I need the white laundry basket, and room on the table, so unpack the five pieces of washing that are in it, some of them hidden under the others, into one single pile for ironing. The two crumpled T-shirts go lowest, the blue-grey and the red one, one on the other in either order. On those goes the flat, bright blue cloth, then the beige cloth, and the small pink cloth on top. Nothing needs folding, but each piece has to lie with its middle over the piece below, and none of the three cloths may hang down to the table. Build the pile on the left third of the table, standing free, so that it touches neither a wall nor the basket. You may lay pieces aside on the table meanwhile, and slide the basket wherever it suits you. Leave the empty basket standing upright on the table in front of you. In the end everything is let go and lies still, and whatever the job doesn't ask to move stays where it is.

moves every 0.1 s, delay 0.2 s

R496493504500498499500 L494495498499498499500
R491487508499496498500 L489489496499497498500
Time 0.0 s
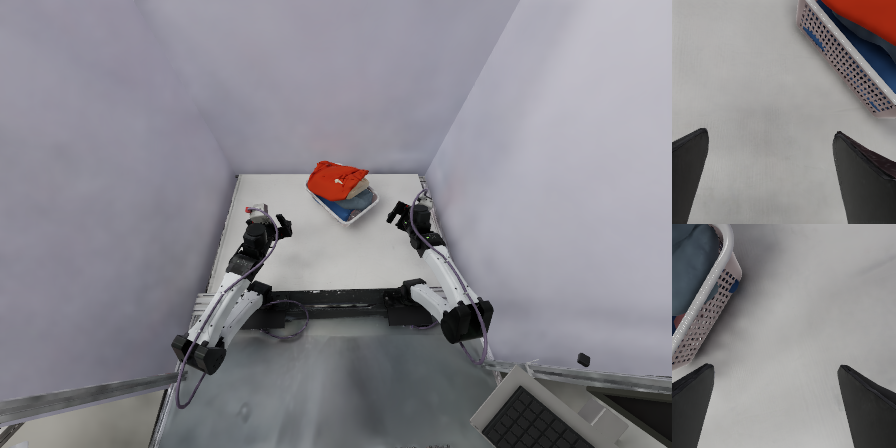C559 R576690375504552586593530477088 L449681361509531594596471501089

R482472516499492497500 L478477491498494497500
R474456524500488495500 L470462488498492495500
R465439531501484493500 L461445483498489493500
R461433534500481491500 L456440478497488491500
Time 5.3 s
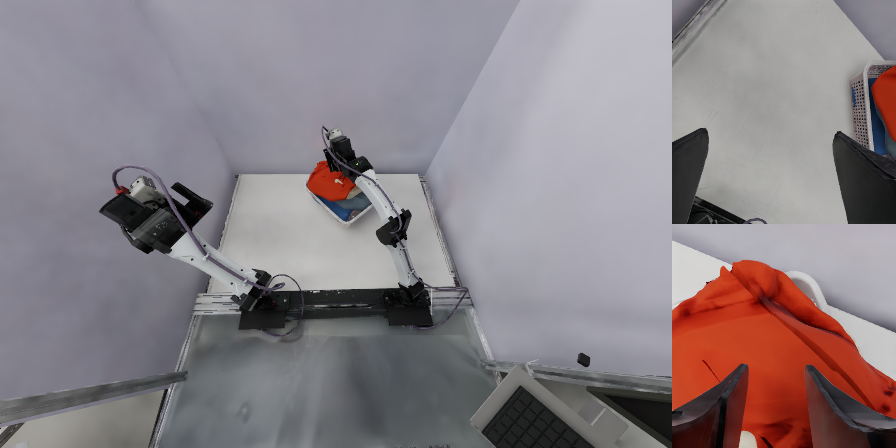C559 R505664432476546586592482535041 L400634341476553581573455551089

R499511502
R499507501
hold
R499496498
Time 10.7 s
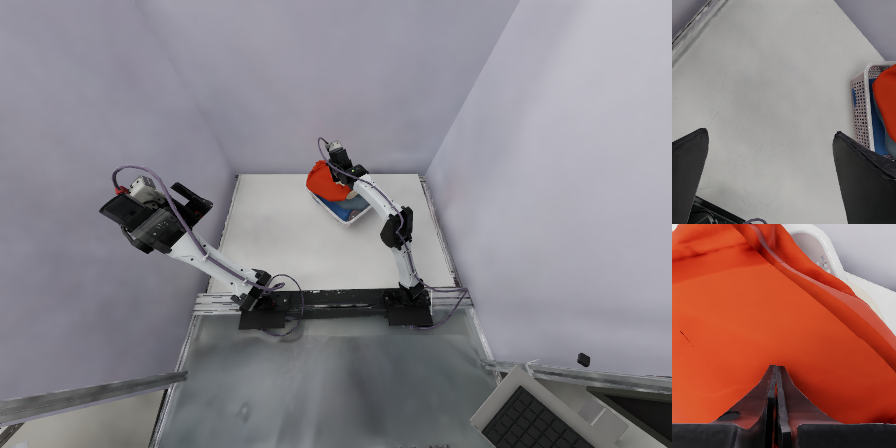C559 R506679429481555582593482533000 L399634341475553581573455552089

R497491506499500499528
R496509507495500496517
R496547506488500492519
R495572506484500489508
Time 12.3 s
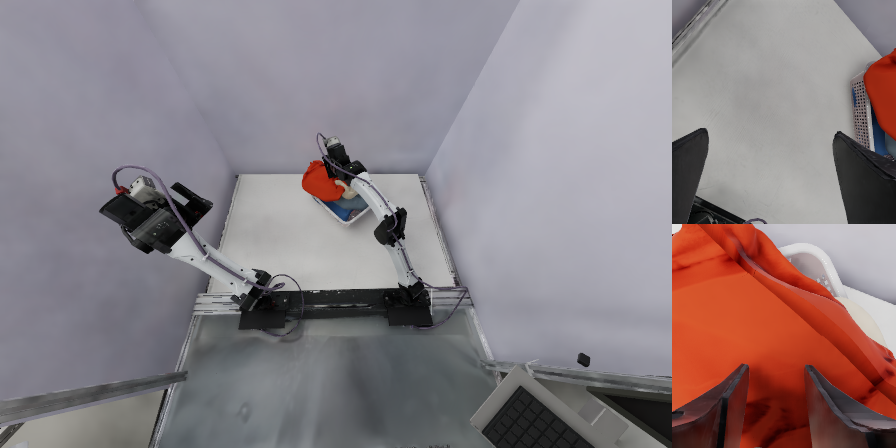C559 R503677432481553582593483533040 L399634341475553581573455552089

R502522496494500497500
R502521497494500497500
R501517497495500498500
R500511498497500499500
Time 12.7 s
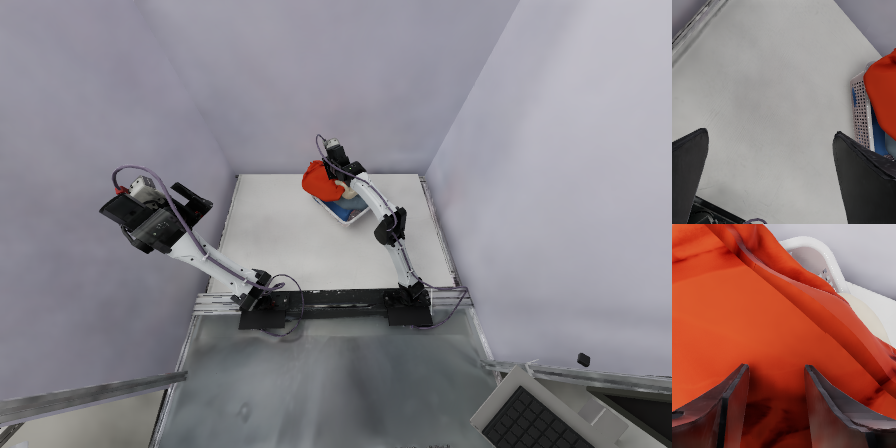C559 R504679432481555581593482533040 L399634341475553581573455552089

R499510499
R499510499
R500509499
R500509499
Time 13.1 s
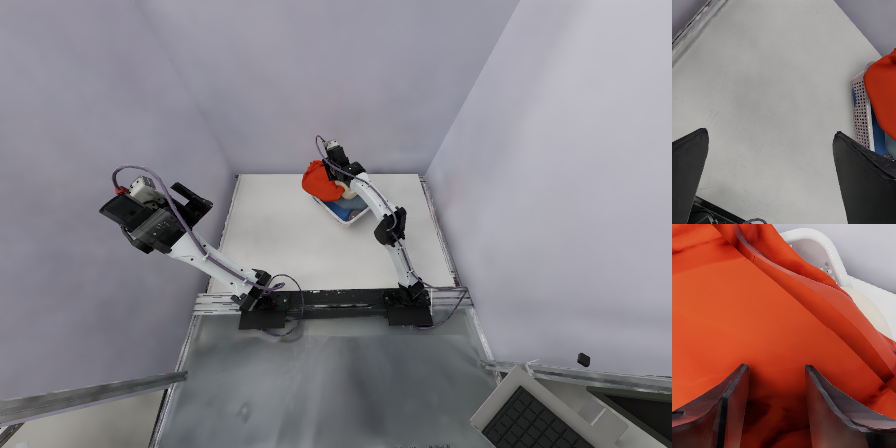C559 R504680431482556581593482533040 L399634341475553581573455552089

R499509499
R499508499
R500506500
R500505500
R500505500
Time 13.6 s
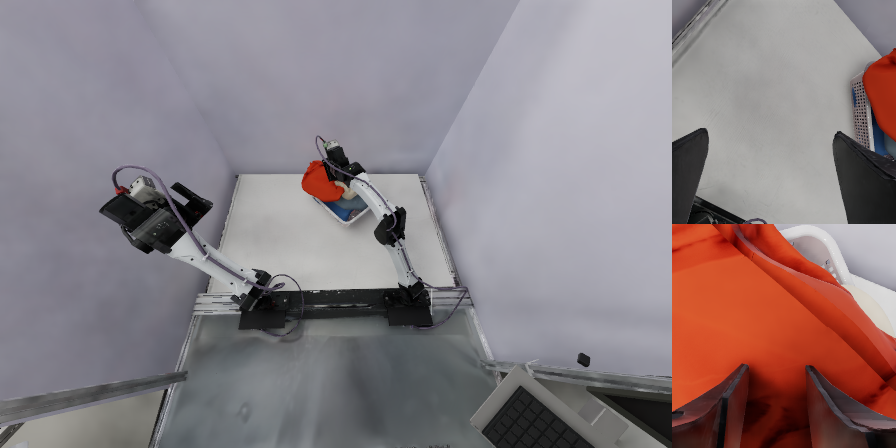C559 R504681431482557580593483533040 L399634341475553581573455552089

R500505500
R500505500
R500505500
R500504500
R500504500
R500504500
R500503500
R501502500
R501502500
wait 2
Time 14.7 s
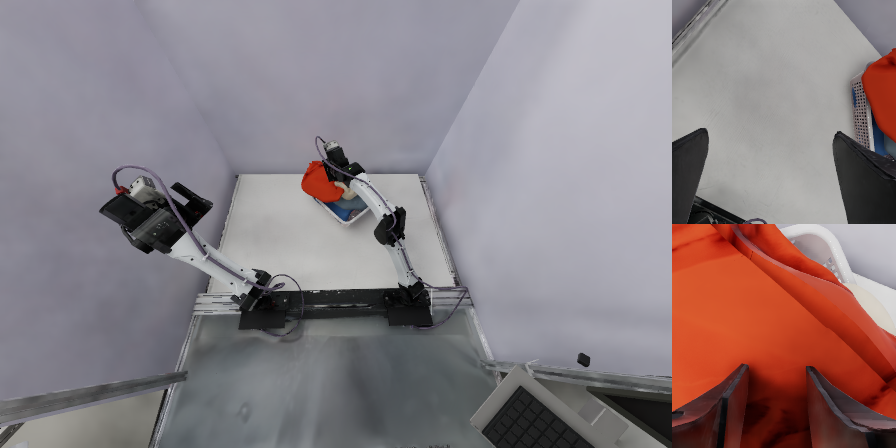C559 R504682431482557580593483533040 L399634341475553581573455552089

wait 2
R498493500502499498500
R495485501504498497500
R489480504508497497500
R483475506512496496500
R478477508515496497500
R473478512517496498500
R476476514517497501500
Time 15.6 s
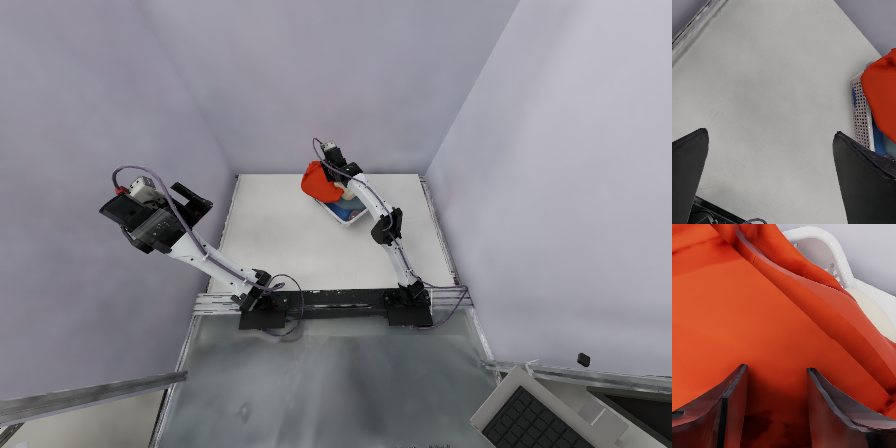C559 R502683432482557580591478536040 L399634341475553581573455552089

R481473515516499503500
R488471513514500504500
R492470511512501504500
R495468509511501505500
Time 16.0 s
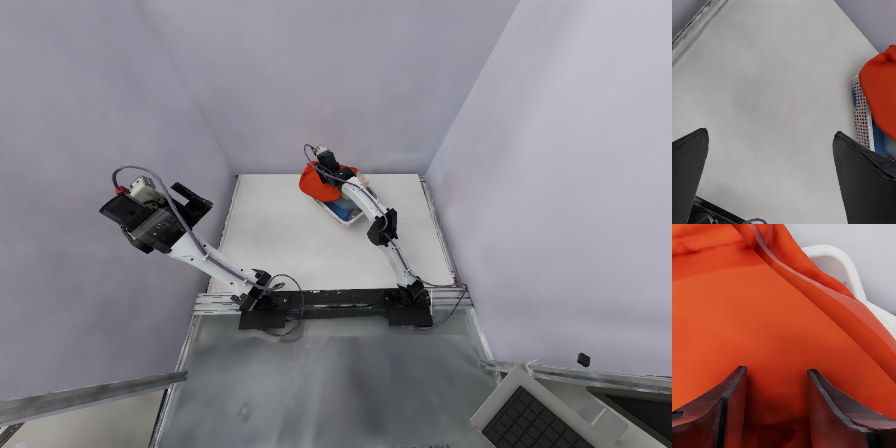C559 R495686433480553582588472539040 L399634341475553581573455552089

R495468507511501505500
R496468506510501505500
R496468506510501505500
R497468504509501505500
